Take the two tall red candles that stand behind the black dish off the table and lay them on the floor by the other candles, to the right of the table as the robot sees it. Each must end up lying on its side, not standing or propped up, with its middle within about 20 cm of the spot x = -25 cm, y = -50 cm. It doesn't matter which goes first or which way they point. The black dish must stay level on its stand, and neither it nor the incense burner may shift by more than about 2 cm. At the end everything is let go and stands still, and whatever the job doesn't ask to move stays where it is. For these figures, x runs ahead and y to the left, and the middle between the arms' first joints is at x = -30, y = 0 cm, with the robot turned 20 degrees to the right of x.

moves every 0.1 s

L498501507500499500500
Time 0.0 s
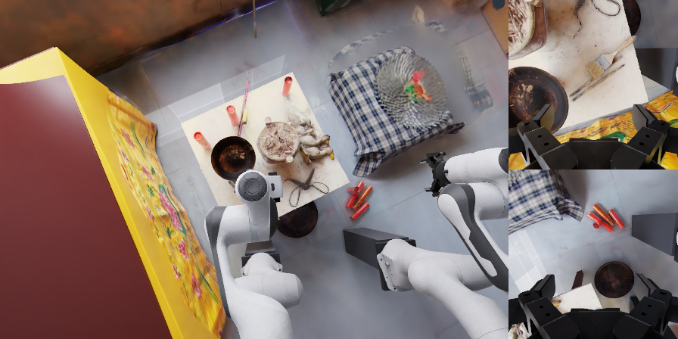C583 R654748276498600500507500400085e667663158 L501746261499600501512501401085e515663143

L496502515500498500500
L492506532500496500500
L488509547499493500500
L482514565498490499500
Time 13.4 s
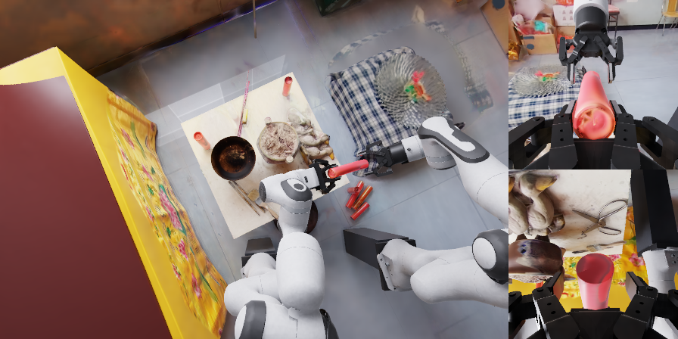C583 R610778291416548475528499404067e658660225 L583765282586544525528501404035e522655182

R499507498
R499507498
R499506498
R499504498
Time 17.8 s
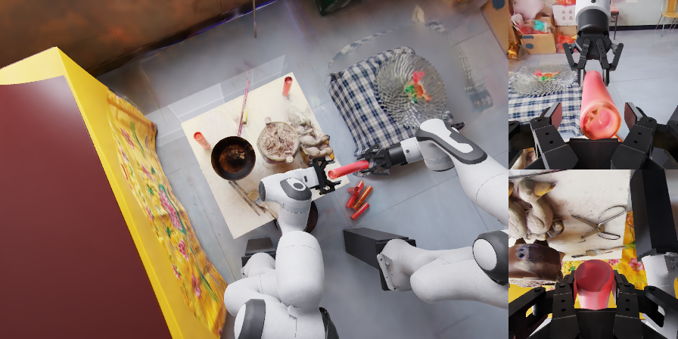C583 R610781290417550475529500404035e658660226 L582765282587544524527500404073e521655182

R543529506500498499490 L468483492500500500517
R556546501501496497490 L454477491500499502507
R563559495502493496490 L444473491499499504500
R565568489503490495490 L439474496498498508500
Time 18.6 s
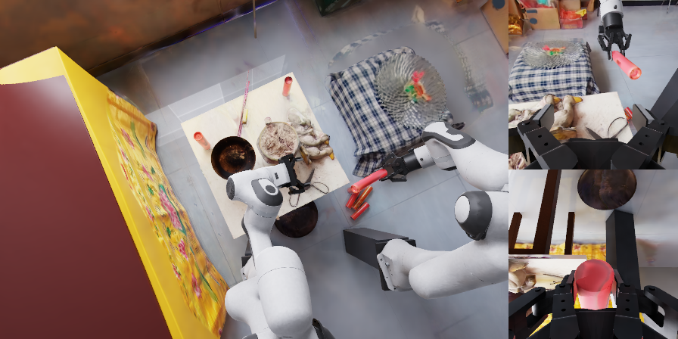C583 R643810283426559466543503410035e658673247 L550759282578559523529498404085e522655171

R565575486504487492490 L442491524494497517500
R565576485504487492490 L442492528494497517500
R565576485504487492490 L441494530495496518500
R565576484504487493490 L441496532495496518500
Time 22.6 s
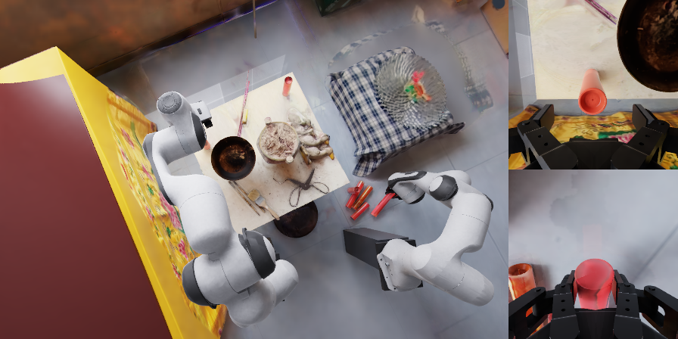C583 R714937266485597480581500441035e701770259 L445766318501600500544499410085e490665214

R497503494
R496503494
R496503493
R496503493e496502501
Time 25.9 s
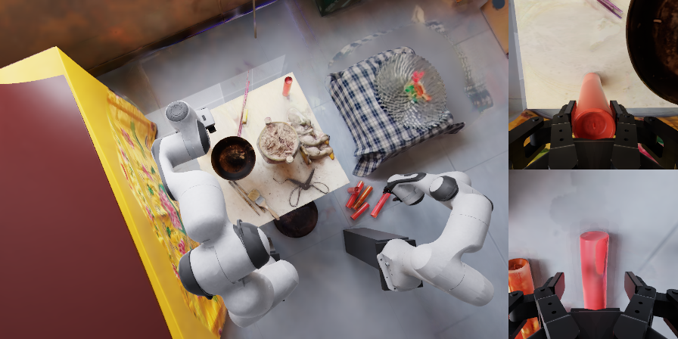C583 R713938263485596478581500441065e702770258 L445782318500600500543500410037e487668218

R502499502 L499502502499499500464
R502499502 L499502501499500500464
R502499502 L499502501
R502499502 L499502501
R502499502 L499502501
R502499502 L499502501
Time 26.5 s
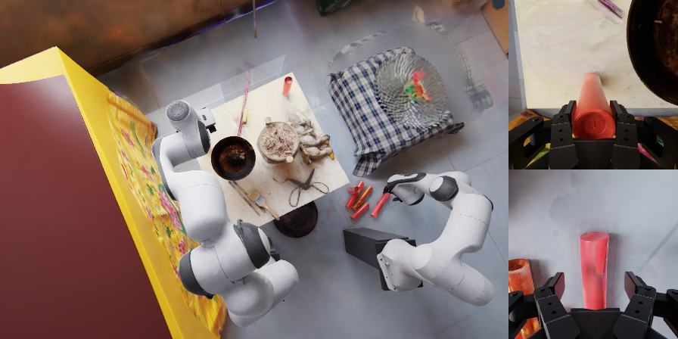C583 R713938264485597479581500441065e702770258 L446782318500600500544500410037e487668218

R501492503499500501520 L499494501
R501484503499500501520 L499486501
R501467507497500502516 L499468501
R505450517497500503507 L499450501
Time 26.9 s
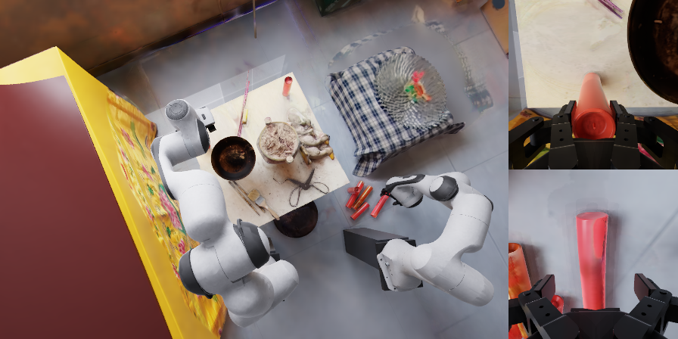C583 R709938257483595475581499441085e702769259 L445781319500600499544499410037e487668218

R509426530496501504500 L500425500
R510406538495501505500 L502407498
R506393539494502506500 L506399497506499491490
R501387537493502506500 L509400496510498482490
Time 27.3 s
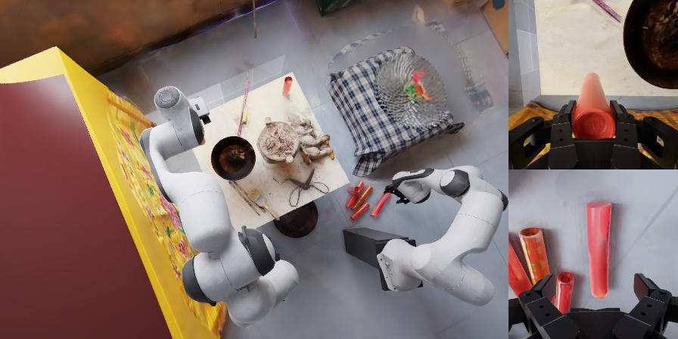C583 R708925260478593471581501441085e704757263 L443763320499600499545499411037e490666215

R494386532493503506500 L512411494514499473490
R489388528493504506500e494395507 L510422493517499469490
R483391527493505506500e491400500 L515432493518500467490
R479394526494506506500 L522438494519501466490
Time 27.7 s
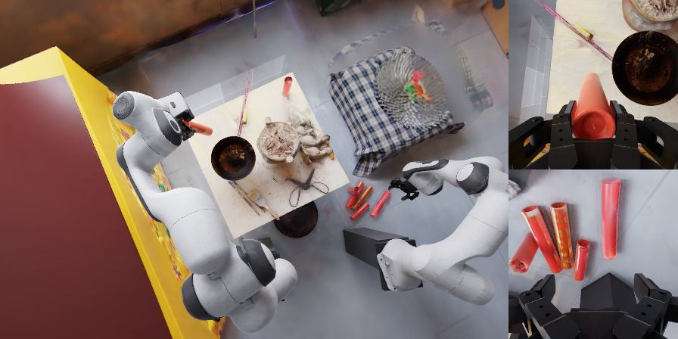C583 R703897266469588463578501437085e703731266 L445740319529595515551499414037e490662208

R474397528495507506500 L540443492519502466490
R471399528496508506500 L555446490520503467490
R466402529496509506500 L574461485518505472490
R462404529497510506500 L587476479515506477490
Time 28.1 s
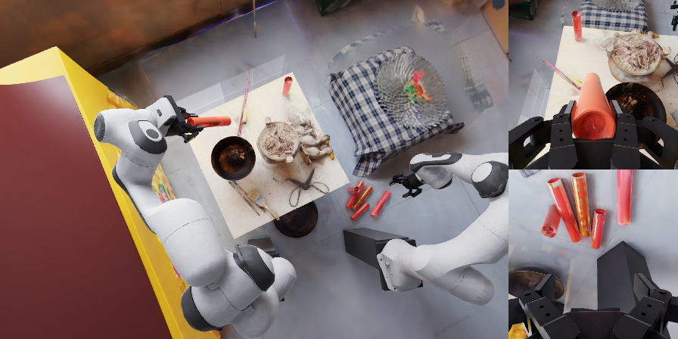C583 R693876269460582460573502432085e700712264 L458730319556578529550496413037e491661203

R459406530497511506500 L596491473512506483490
R458407530498511506500 L600500470510506487490
R457407530498511507500 L600505469510506490490
R457407529498511507500 L597508469510505491490
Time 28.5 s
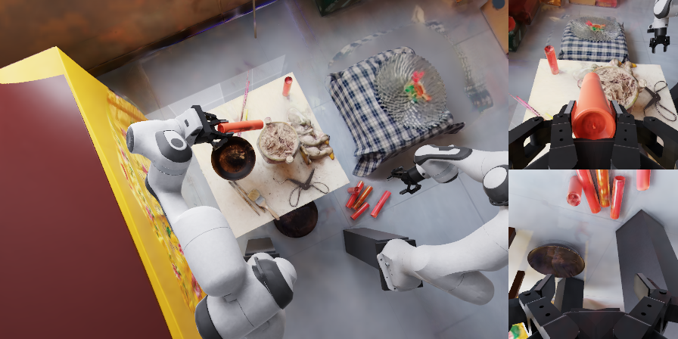C583 R679856274451577459566502425085e696697259 L484732314569567528543493410037e500657197

R457408528498512507500 L594509470510504492490
R457408528498512506500 L591510470510503492490
R456409527499512506500 L589511471510503492490
R456409527499512506500 L588511472511502492490
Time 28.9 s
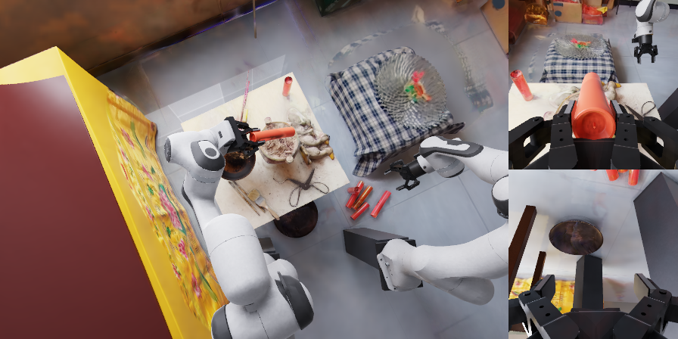C583 R666836279442571461557502418085e690684252 L511738308577559526537493407037e510655191

R455409526499512507500 L587512472511502493490
R455409525499512507500 L586512473510502493490
R454409524499511507500 L584514471510502493490
R454410523499511507500 L582515471510502493490
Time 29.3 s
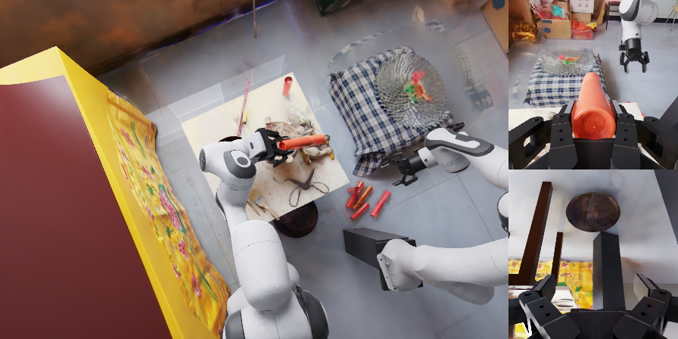C583 R652816284433565464548501412085e684674244 L538744302582551525532494406037e516654185

R453410523499511507500 L578519468509502494490
R453411522499512507500 L574523466509502495490
R452411521499512507500 L569528462508501497490
R451411520499511507500 L565531460507500498490
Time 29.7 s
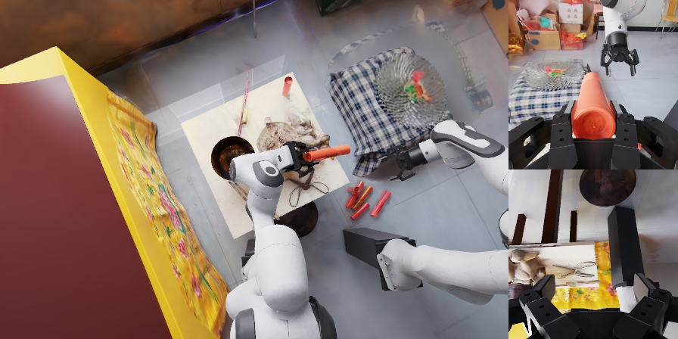C583 R639796289425558468538498407085e677666235 L562753294586545522528495404037e520655183

R456418518500510507500 L555530462507500499490
R460425516501509506500 L545527465506499500490
R468437512502507505500 L531520474506499500490
R474447509502505504500 L521514482506498501490
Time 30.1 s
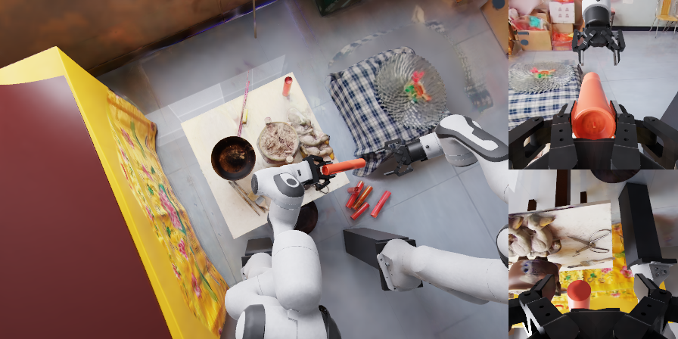C583 R629781292420554472530496405085e671661227 L578762283587545520525495403037e522655181

R481458507503504504500 L511507490506498500490
R485465506503503503500 L506504495506497500490
R488471505504502503500 L501500499506497500490
R490474504504501503500 L499499501506497500490
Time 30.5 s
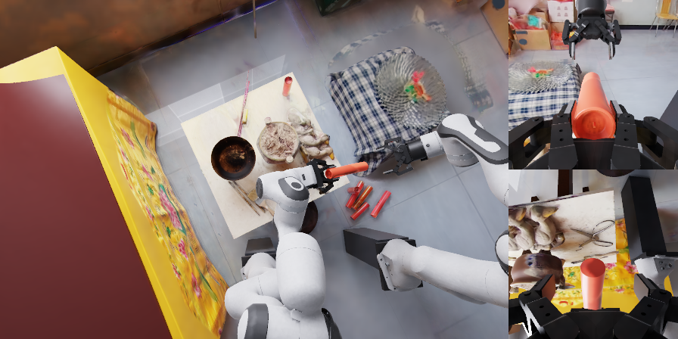C583 R627777293419553474528495404085e670660224 L581764281587545521526495403037e523655181

R490475504504501503500 L498498501506498500490
R491475504504501503500 L498497501506498500490
R491475504504501503500 L498497501505498500490
R491475504504500503500 L498497501505498499490
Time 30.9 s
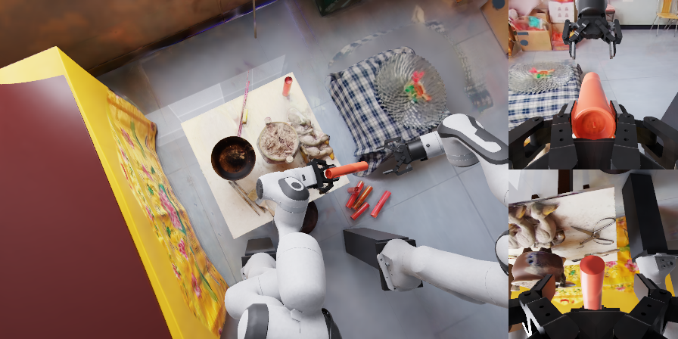C583 R627776293419552474528495404085e670659224 L581764281587545521526496403037e523655181

R493478504505500502500 L498498501504498500490
R496483503504500501500 L498498500503498500490
R498490502503500500500 L498497499
R500497500 L498497499
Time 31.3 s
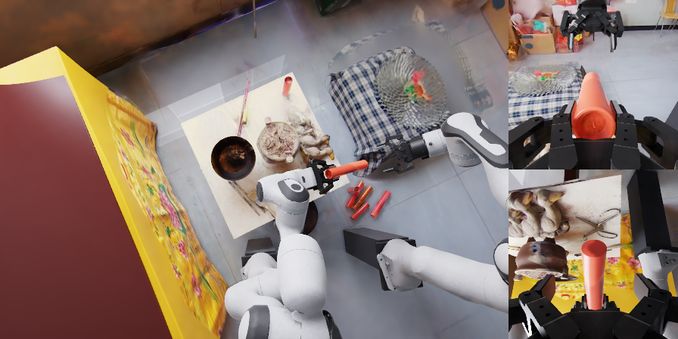C583 R625770294418552476527500404085e667658220 L581764281587544524527500404037e524655180

R501502499 L498498500
R501505499
R501505500
R501504501
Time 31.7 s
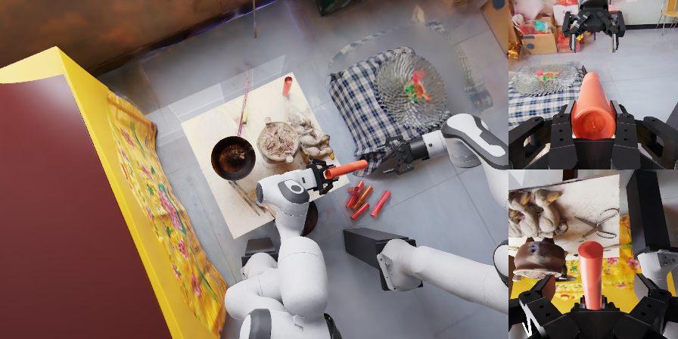C583 R624770293418552476527499404085e667658219 L580764281586544525528501404037e524655178

R501503503
R502502503
R502502503
R501502504
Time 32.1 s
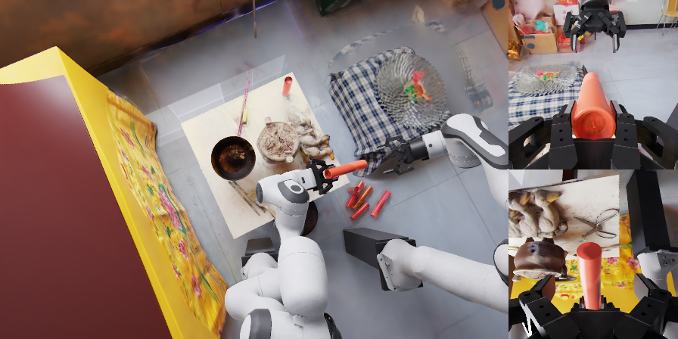C583 R625770293418552476527499404085e667658219 L580764281586544525528501404037e524655178

R501501503
R500500504
R500500504
R500500503
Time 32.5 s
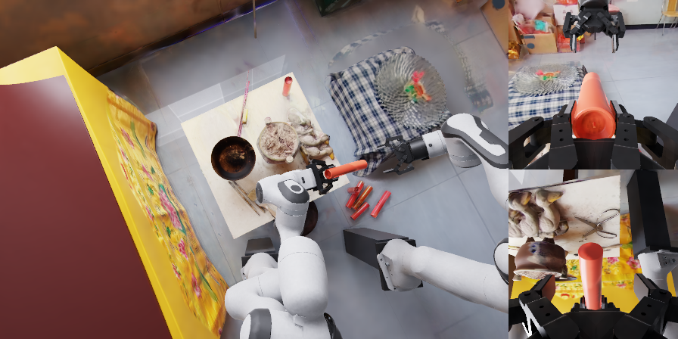C583 R625771293418552476527500404085e667658220 L580764281586544525528501404037e524655178

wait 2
L501498501
L501498501
L501498501
L501498501
hold
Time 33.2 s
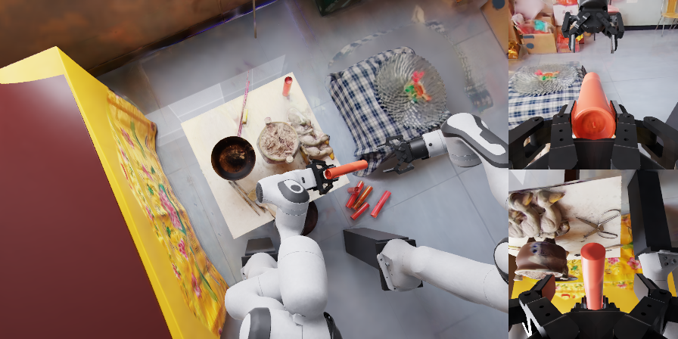C583 R625771294418552477527500404085e668658220 L581764281586544525528500404037e524655179

hold
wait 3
R495504498
R490507497
R476518494
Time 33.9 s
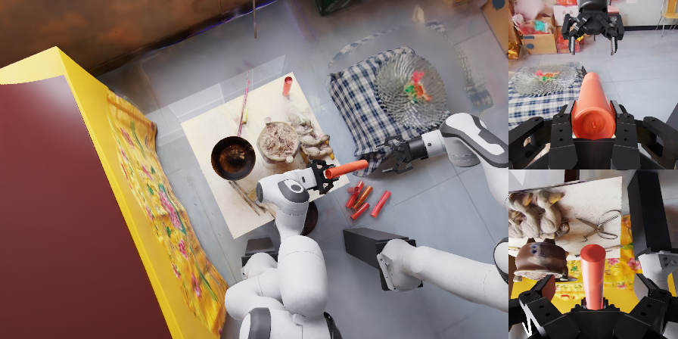C583 R624772294418552476527500404085e667658221 L581764281586544525528500404037e524655179

R463527491
R462528489500500500494
R466525488500499501494
R477518490500500501493
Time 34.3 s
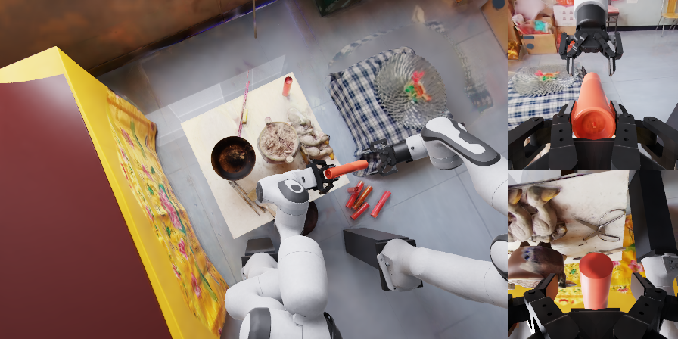C583 R613779292418552475528499404078e666659224 L581764281586544525528500404037e524655179

R485513493
R492508496501501501494
R494506496
R496504497501501500495
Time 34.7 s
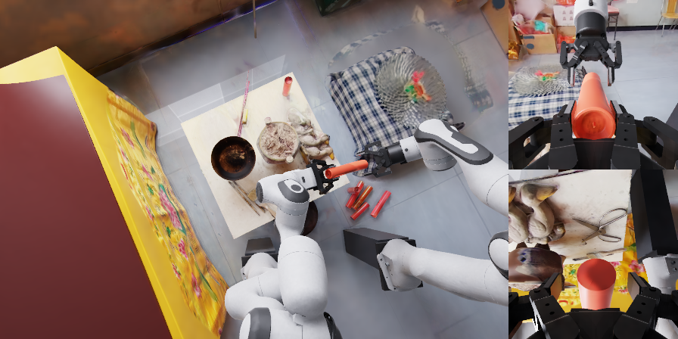C583 R610781291418552475528499404072e666660226 L581764281586544525528500404037e524655179

R497503497
R498502497501500500495
R499501497
R500501497
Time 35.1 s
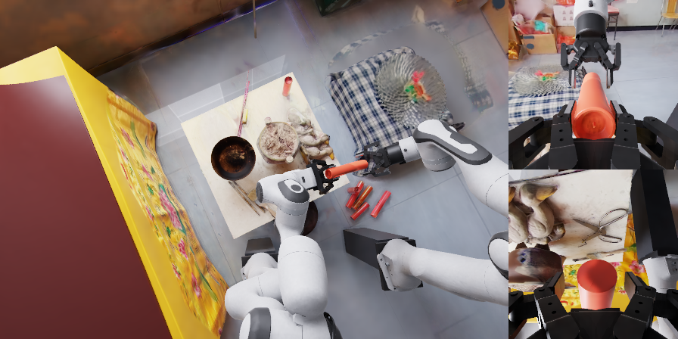C583 R609782291418552475528499404065e666660226 L581764281586544525528500404037e524655179

R500501497
R500501498
hold
hold
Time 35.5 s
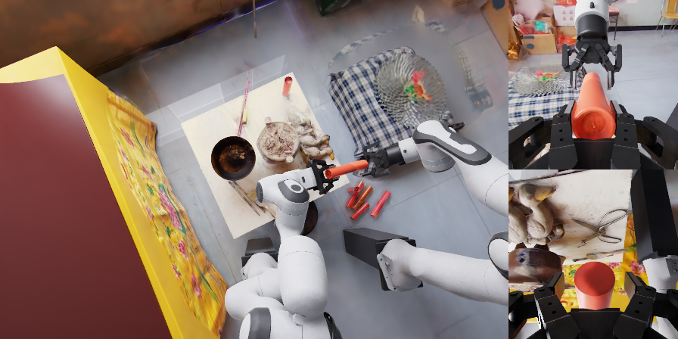C583 R609782290418552476528499404065e666660226 L581764281586544525528500404037e524655179

hold
hold
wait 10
R500500499500500500460
R500500499500500500460
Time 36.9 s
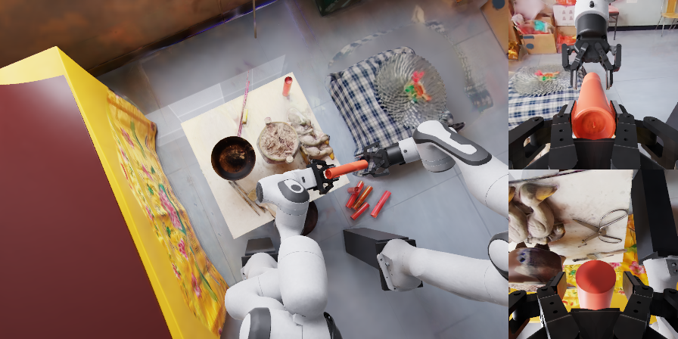C583 R609782290418552476528500404057e666660226 L581764281586544525528500404037e524655179

R500500499500500500460
R501500499500500500460
R501500499500500500460
R501500500500500500464
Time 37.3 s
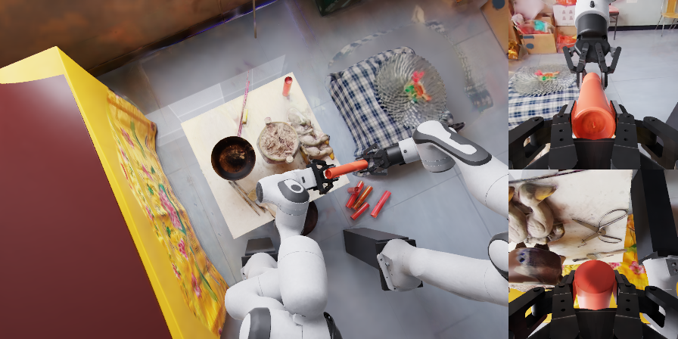C583 R609782290418552476528500404036e666660225 L581764281586544525528500404037e524655179

R500500500500500500464
R500500500500500500464
hold
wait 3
L500500500500500500519
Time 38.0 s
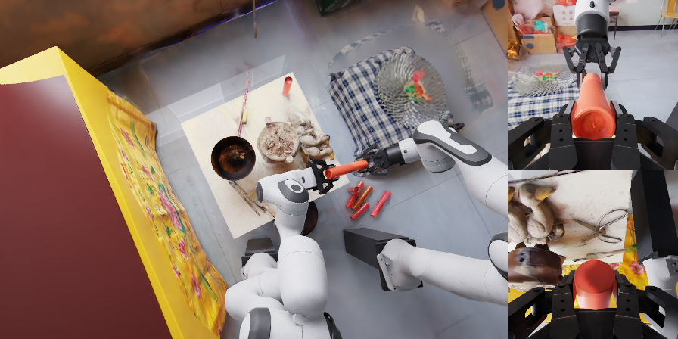C583 R609782290418552476528500404036e666660225 L581764281586544525528500404037e524655179

L500500500500500500519
L500500500500500500519
L499501500500500500511
hold
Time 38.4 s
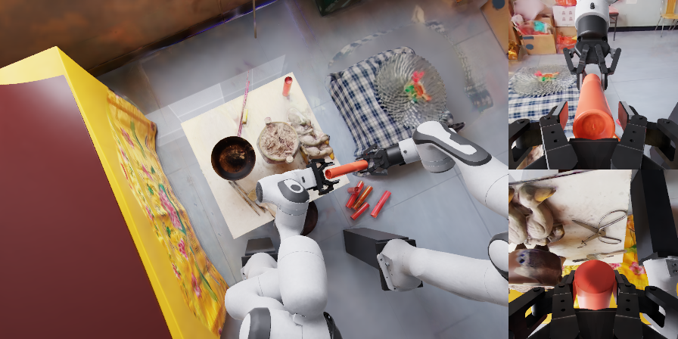C583 R609782290418552476528499404036e666660225 L581763281587543525528500404055e524655179

R500498501
R500498501
R500498501
R500498501
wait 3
R506502502 L493498498500500501530
R513506503 L486494496500500501530
